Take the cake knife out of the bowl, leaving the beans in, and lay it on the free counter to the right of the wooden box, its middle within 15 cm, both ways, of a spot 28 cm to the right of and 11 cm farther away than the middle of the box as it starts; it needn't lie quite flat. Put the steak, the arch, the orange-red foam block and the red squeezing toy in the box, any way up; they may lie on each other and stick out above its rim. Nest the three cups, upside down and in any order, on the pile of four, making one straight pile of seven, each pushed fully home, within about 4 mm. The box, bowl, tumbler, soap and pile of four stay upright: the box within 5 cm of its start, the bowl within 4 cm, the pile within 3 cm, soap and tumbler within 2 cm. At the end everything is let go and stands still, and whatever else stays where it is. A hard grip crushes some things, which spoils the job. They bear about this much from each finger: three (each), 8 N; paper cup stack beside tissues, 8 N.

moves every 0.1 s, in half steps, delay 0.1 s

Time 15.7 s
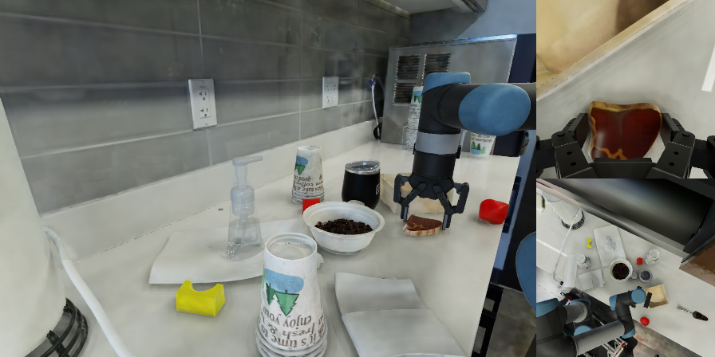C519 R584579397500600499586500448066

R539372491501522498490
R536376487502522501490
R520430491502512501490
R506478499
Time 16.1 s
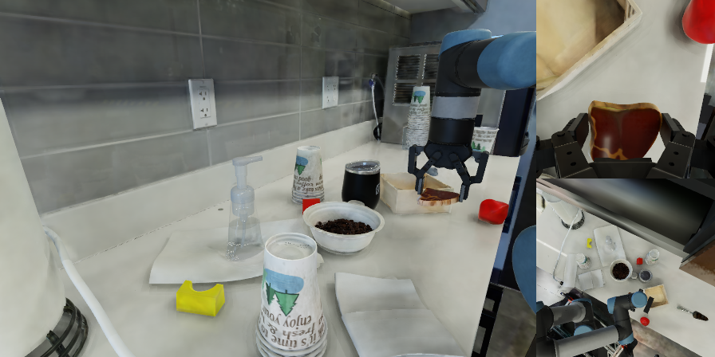C519 R590560395500600500579500439066

hold
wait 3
R502496523500506500490
R507490571500522500490
R515490630500542500490
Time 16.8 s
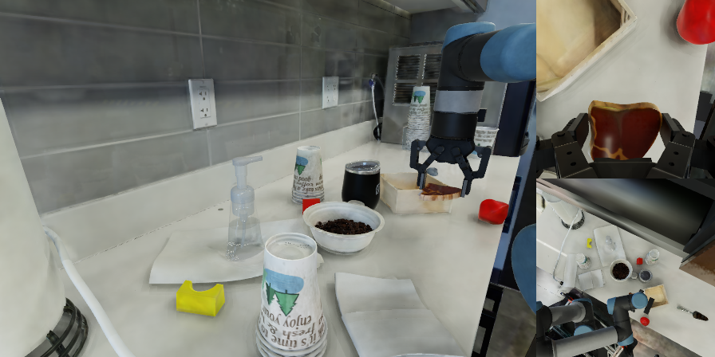C519 R590559399500600500576500436066

R521498669500554500490
R523512666500552500490
R517516622500536500490
R509512557500518500490
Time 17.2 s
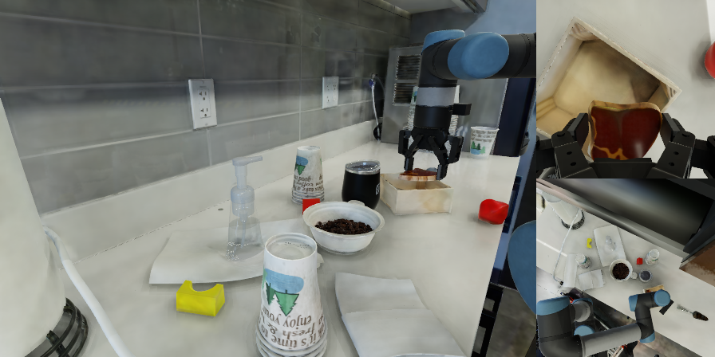C519 R594560427500600500553500415066

R502504515
hold
hold
hold
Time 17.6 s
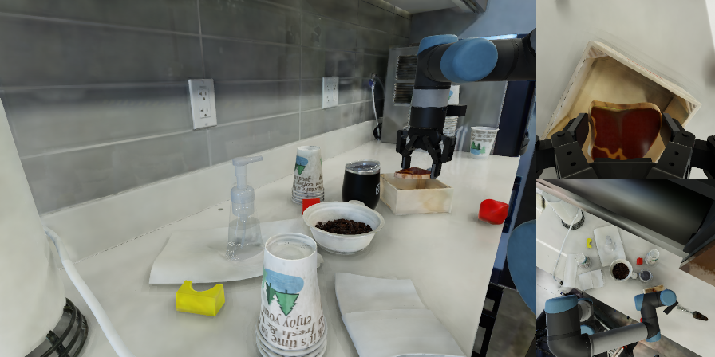C519 R594560429500600500552500414066

R501528503
R501576503
R500596500
R499566497
R499522497
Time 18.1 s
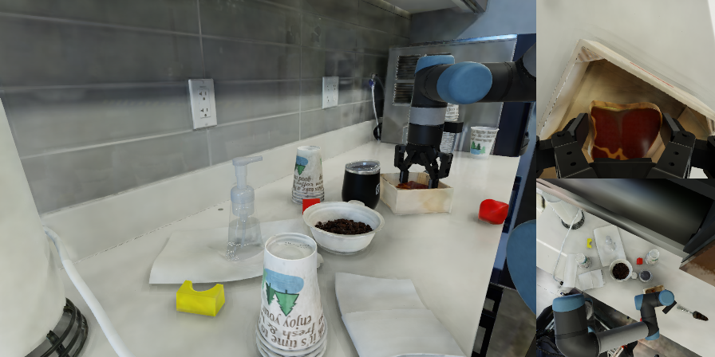C519 R594573429500600500552500414066

R499504497
hold
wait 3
R498500499500498500514
R500500500500498500508
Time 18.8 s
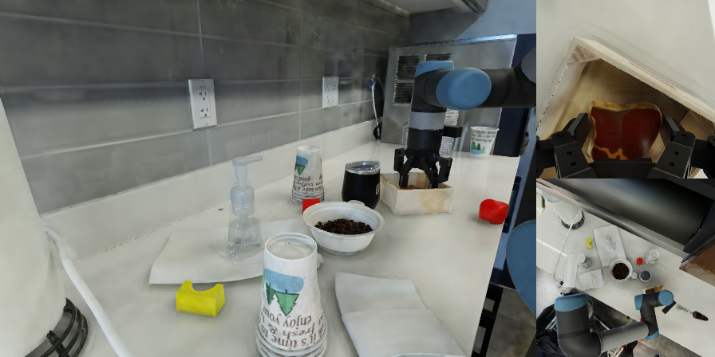C519 R594573429500600500552500414066

R500500500500498500508
hold
hold
hold
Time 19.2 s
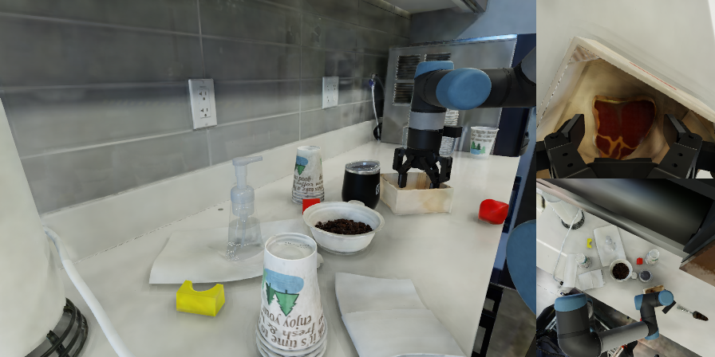C519 R594573429500600500552500415074

R500464500
R499398497
R499368494
R499408497
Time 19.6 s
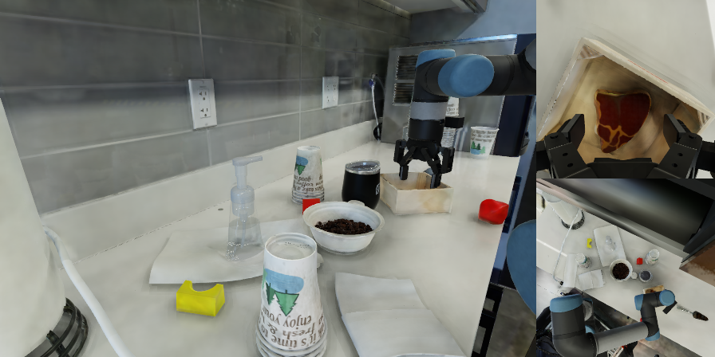C519 R594560428500600499552499415074

R500468500
R501496503
R501496503
R499496502
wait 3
R526502488
R584508456
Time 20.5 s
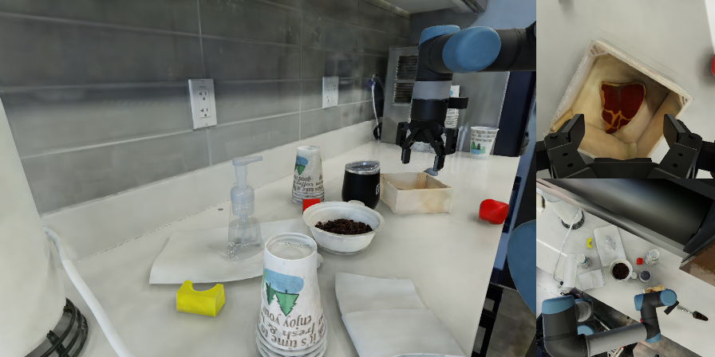C519 R594556428500600500552500415074

R645522412
R669534375
R647542368
R596534400
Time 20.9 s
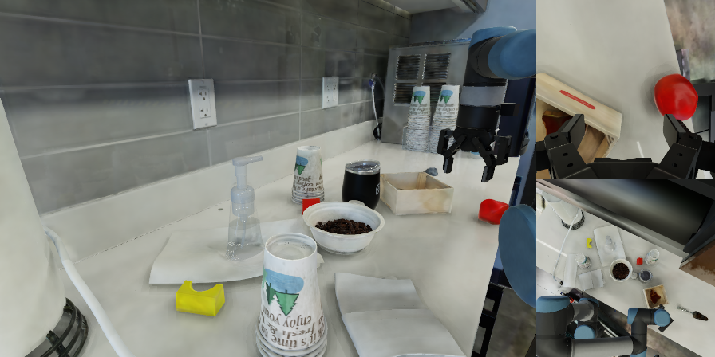C519 R621561409500600500552500415074

R543518451
R509506486
R499504497
R499504497
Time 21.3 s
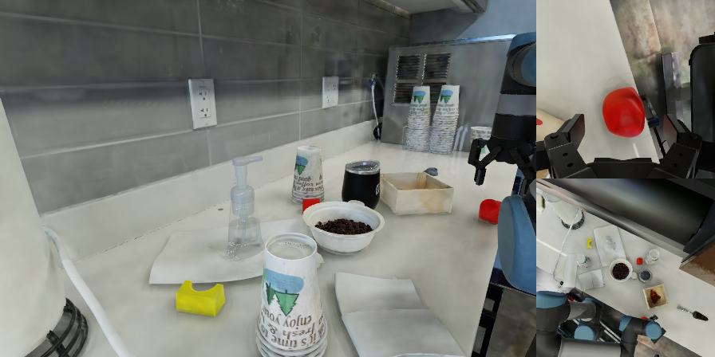C519 R626563403500600500552500415074

R499504497
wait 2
R497528498500496500500
R486574496500490500500
R482594491500488500500
R485562493498492499500
R495520497
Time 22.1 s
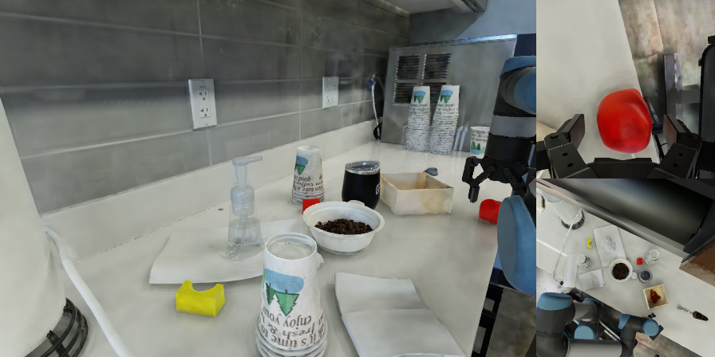C519 R624575402500600500557500418074

hold
hold
hold
R500500500500500500460
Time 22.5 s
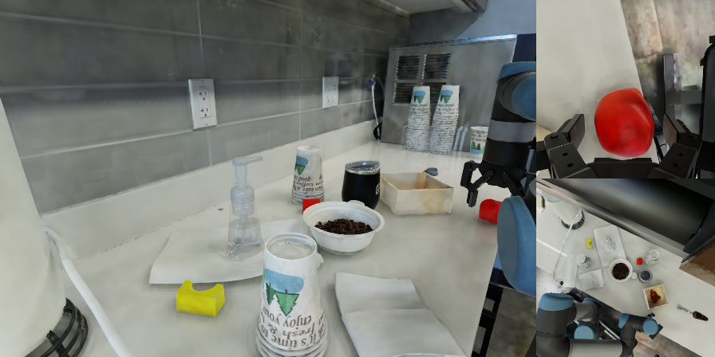C519 R624575402500600500557499418074

R500500500500500500460
R500500500500500500460
R500500500500500500460
R500500500500500500460
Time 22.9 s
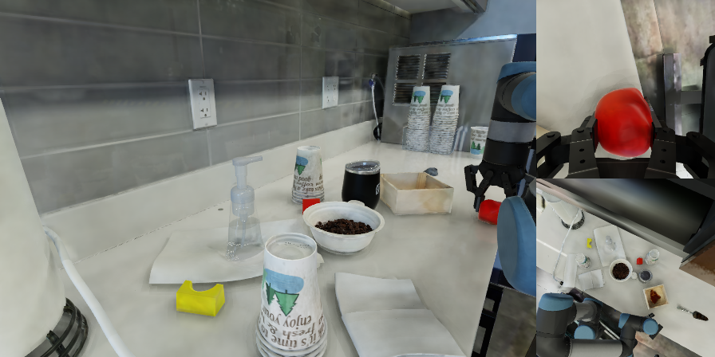C519 R624575402500600500557499418038

R500500500500500500462
R500500500500500500462
R496476514500496500462
R483422541500486500490
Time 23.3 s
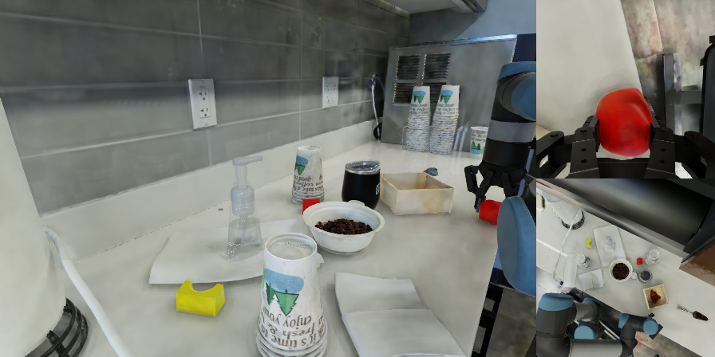C519 R624575402500600499557499418038

R468370562502478501490
R466372554502478501490
R480428528502488501490
R495478508
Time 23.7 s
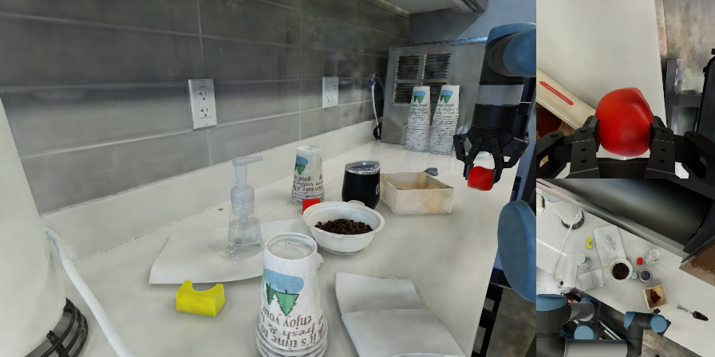C519 R619556411500600500567500425038

hold
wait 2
R475494532500488500490
R412492598500460500490
R340500652500436500490
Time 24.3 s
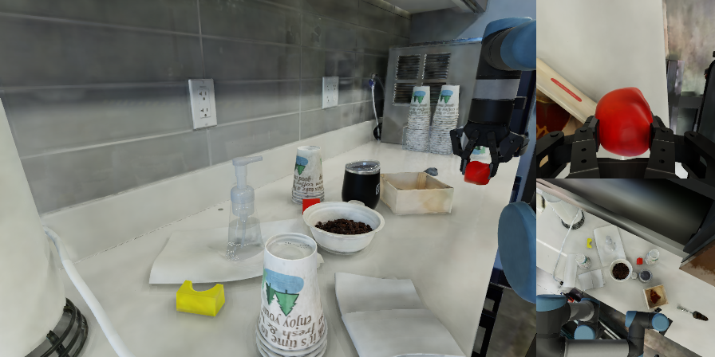C519 R614555417500600500572500431038

R334510639500438500490
R401510575500466500490
R470504521500490500490
hold
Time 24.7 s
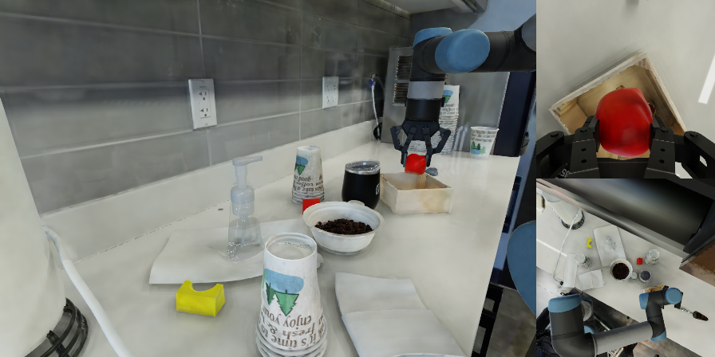C519 R593556434500600500588500453038

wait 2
R501530503
R501584503
R500608500
R499574497
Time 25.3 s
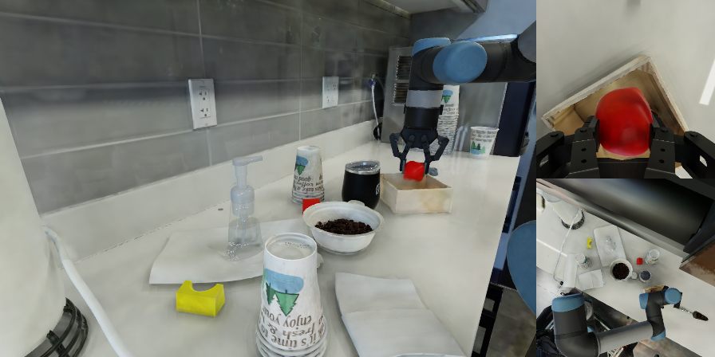C519 R593567435500600500588500453038

R499526497
R499504497
hold
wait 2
R501500498500500500517
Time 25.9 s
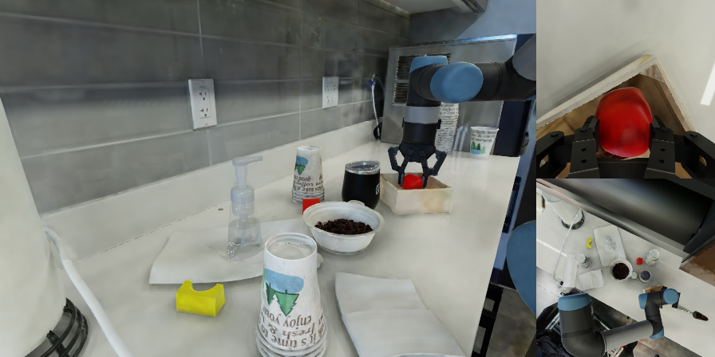C519 R593570435500600500588500453038

R501500498500500500517
R500500500500500500517
R500500500500500500512
hold
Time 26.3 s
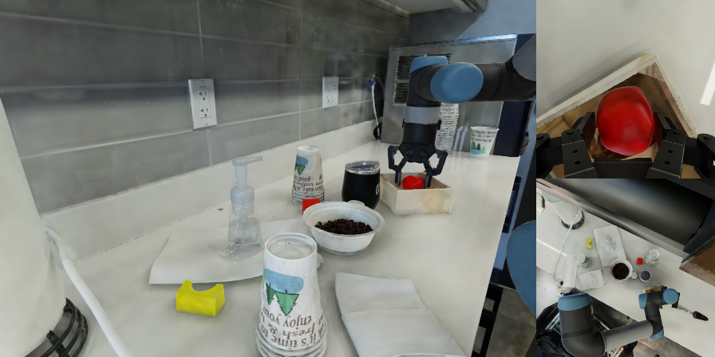C519 R593570434500600500588500453055

hold
R501472503
R500422500
R501398498
R501428498
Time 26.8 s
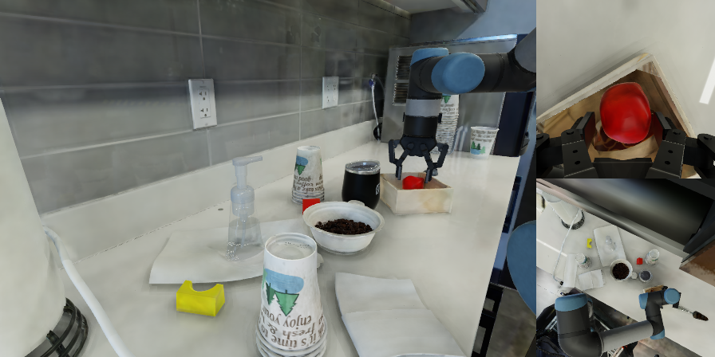C519 R593560434500600499588500453055

R500474500
R501496503
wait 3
R479488499502498497500
R426460489507490493500
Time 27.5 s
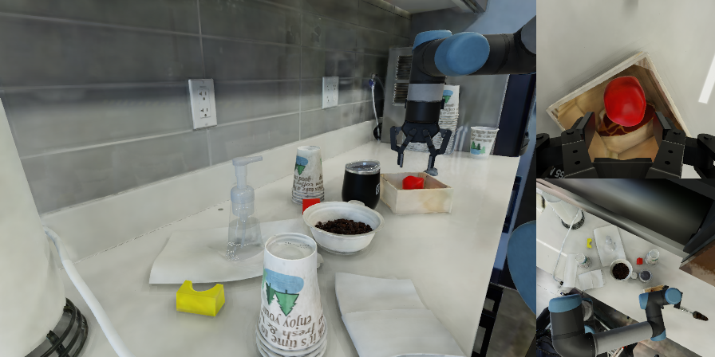C519 R593557434500600500588500453055

R359424468515480488500
R310394441520474487500
R298386419524472489500
R325394413521476492500
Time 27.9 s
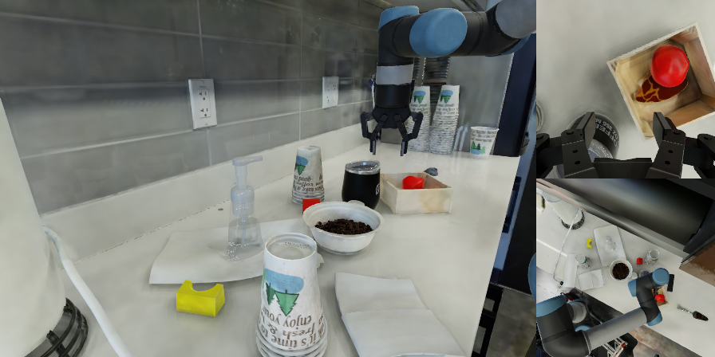C519 R563541425507599511594497465055

R382426432517482496500
R446462466507492500500
R485490490
hold
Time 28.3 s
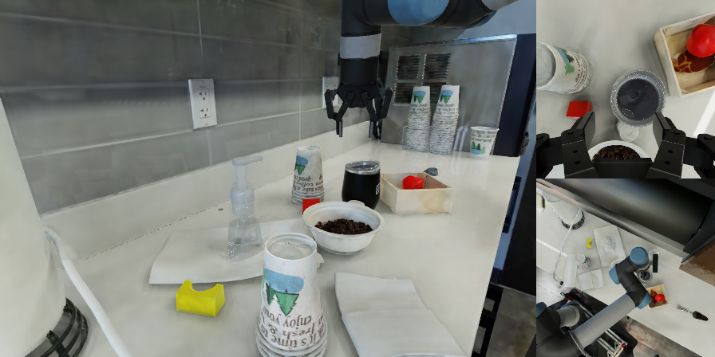C519 R549532417507598518596498472055

hold
hold
R472522506503498499500
R408580515508492498500
R348636513513486499500
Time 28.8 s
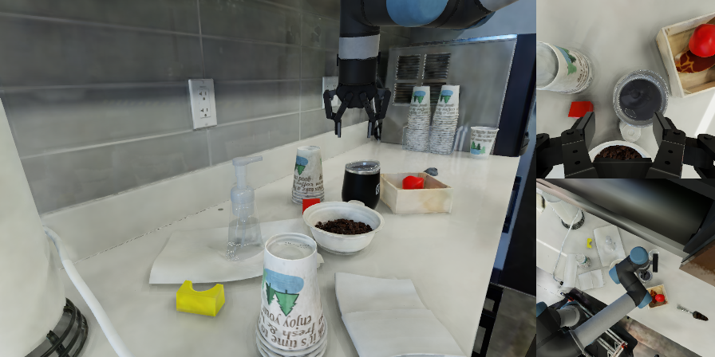C519 R543536418507598520596499474055

R354636500512488500500
R420578492504494500500
R478526493
R502506497
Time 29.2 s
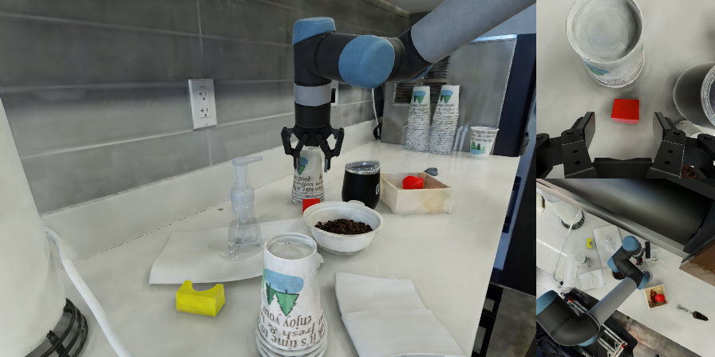C519 R525552418505597525598500479055

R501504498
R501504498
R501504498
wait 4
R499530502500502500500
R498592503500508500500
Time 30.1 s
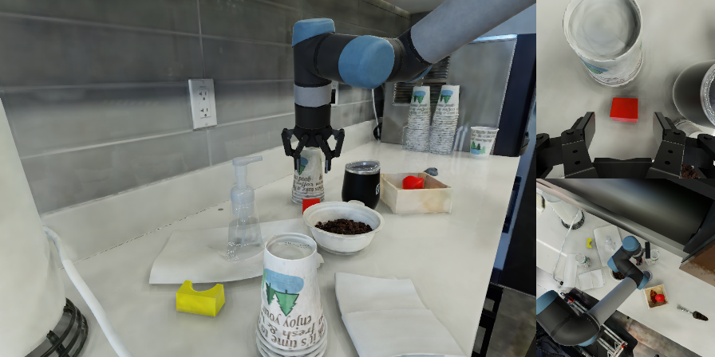C519 R525554418505597525598500479055

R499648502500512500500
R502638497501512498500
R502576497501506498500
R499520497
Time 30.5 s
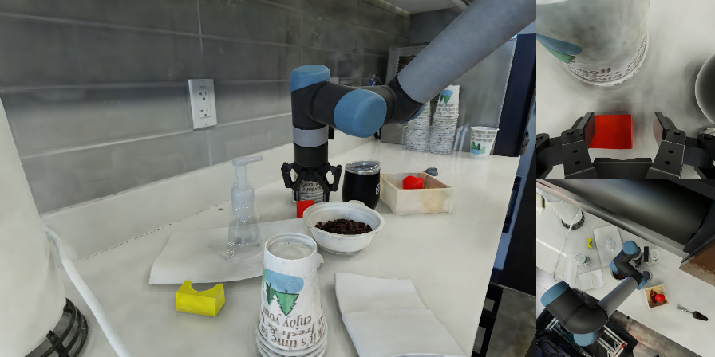C519 R525575418507597525596500472055

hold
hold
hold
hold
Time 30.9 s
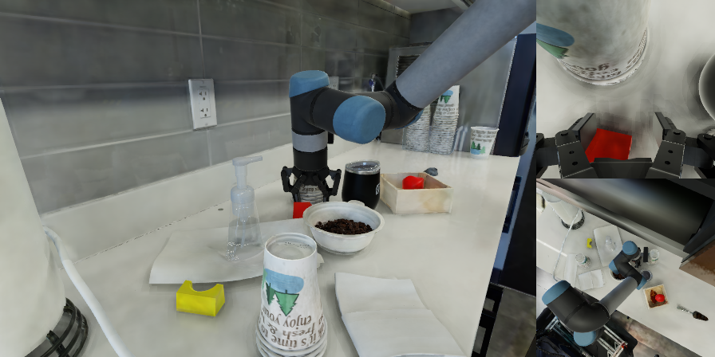C519 R525576418508597525596500472055

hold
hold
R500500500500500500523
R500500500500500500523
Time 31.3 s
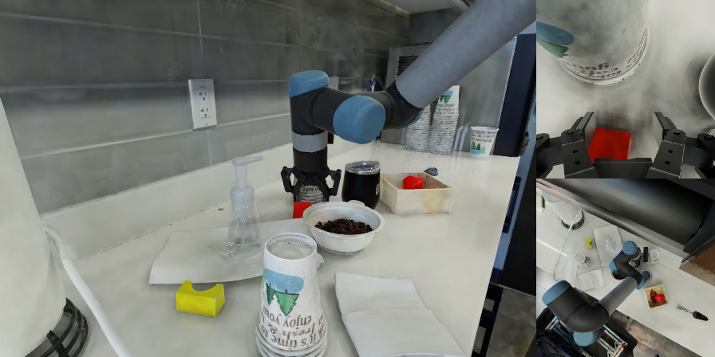C519 R525576418508597525596499473056

R500500500500500500522
R500500500500500500510
hold
hold
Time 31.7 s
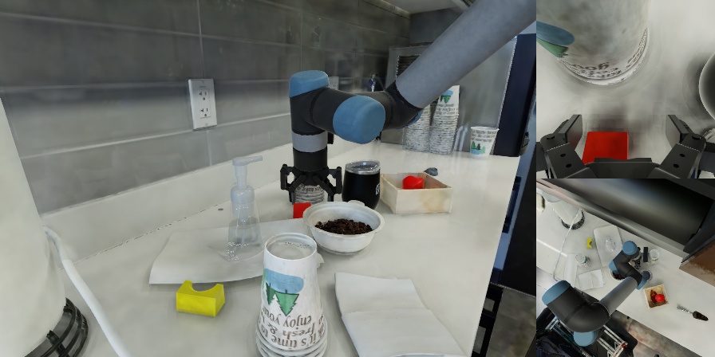C519 R525576418508597525596499473078

R486502489491500504500
R462504467471498508500
R451502457465498511500
R465498473476498508500
R488498493493500503500
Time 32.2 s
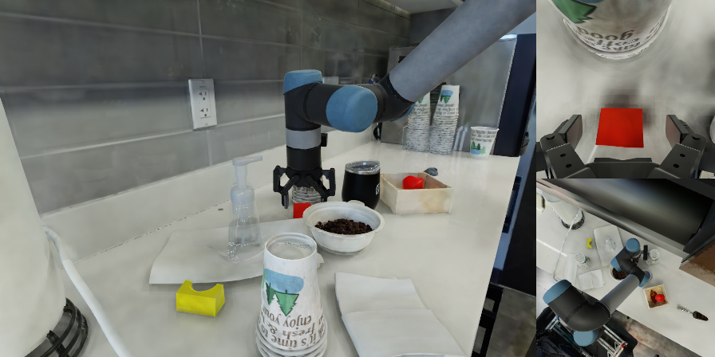C519 R519576412503600508596500473078

R498498503
hold
R498498503
R498498503
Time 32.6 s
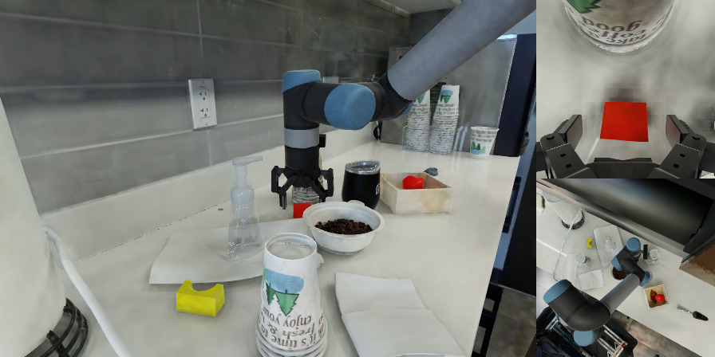C519 R519576412503600508596500473078

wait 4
R500498500499500502460
R500498500499500502460
R500500500500500500460
R500500500500500500460
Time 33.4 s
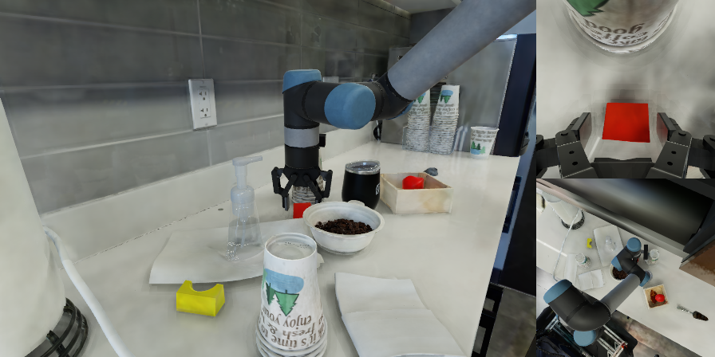C519 R518576412502600508596500473046

R500500500500500500460
R500498500500500500463
R500498500500500500467
R500498500500500500467
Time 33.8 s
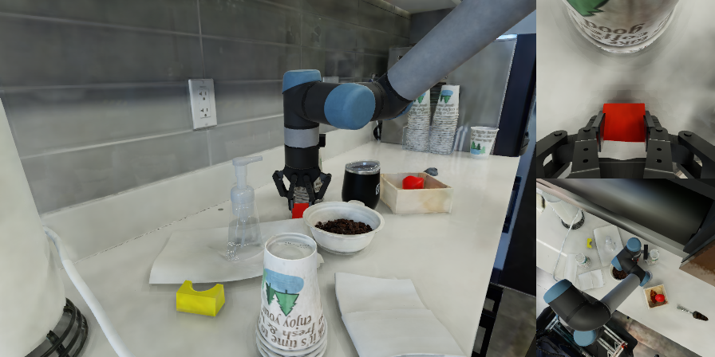C519 R519576412503600508596500473032

R500500500500500500467
R509476508
R535416527500496500490
R568344546500492500490
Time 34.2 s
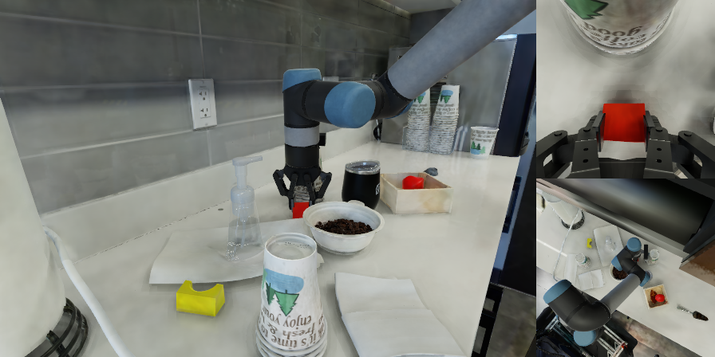C519 R520572414503600508597499474032

R598298548499488502490
R601302531500490500490
R579354514499492502490
R538428503
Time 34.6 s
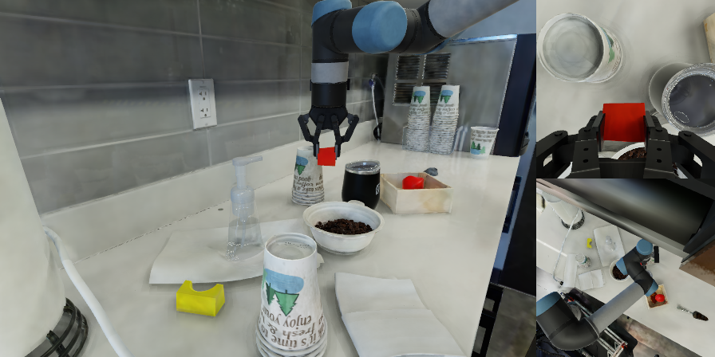C519 R537538420502600508598499480032

R512480500
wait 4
R511502502
R536502506500496500490
R575502512500492500490
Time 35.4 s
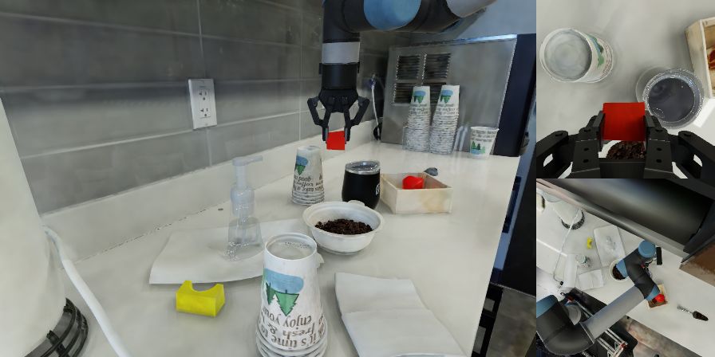C519 R540536420501600507598500481032

R610502513500488500490
R635504512500486500490
R649506504500484500490
R652508495500484500490
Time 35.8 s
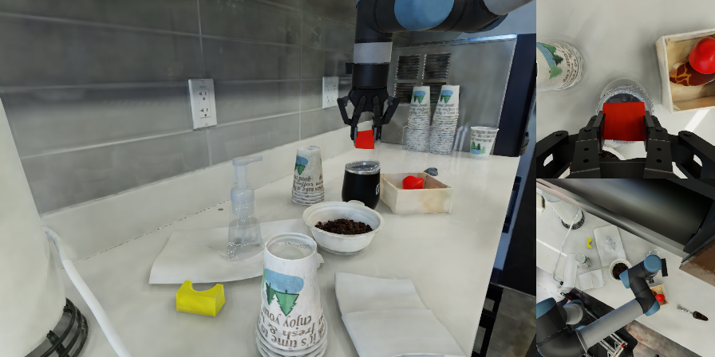C519 R562536422501600508599500490032

R646510486500484500490
R633514480502484501490
R611514478502486501490
R585514478503488499490
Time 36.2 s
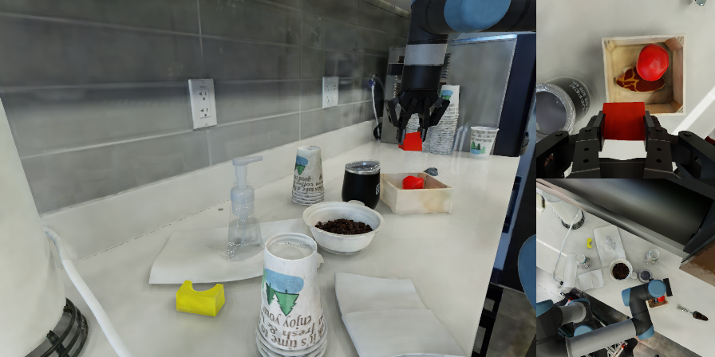C519 R587538419500600508600500499032

R552508485501492498490
R524506492
R507502497
hold
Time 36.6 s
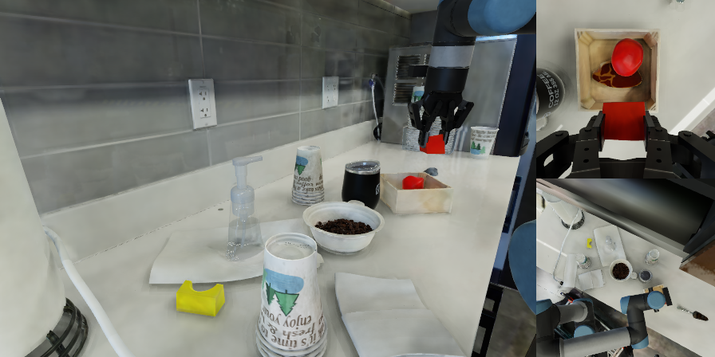C519 R593539418500600509600500503032

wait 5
R501520506
R501568517
R502624527
R501658522
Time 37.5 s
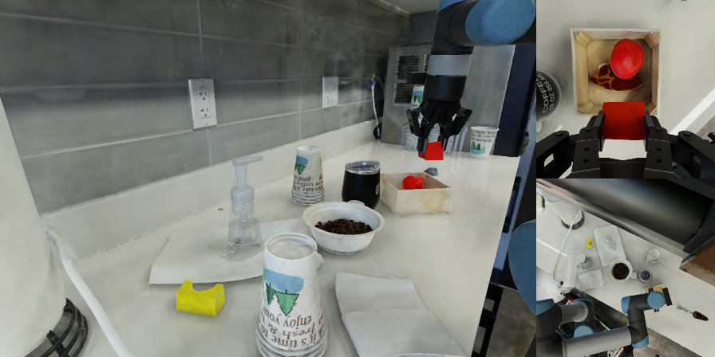C519 R593549420500600509600500503032

R501652510
R500610500
R500554500
R498516499
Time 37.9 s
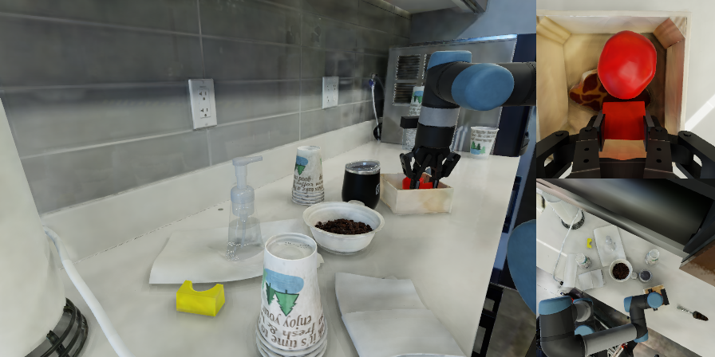C519 R594570421500600509600500503032

hold
hold
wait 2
R499500502500502500516
R499500502500502500516
